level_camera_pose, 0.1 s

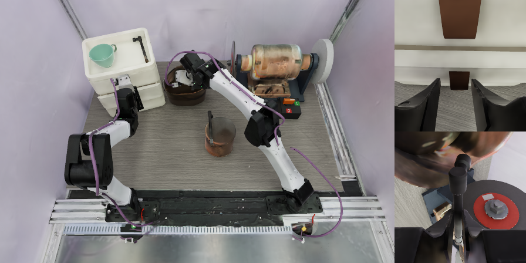R 34 749 672, 4 77 64, 3 -64 77, 11. L -314 791 608, -26 37 89, 96 0 28, 37. Camera 909, -3 87 49, 100 4 0
R508687418504577564503436577011 L421698402474537589596500528037

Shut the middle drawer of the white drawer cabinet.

R509686419505576565503435576000 L421696406475533591596500527038
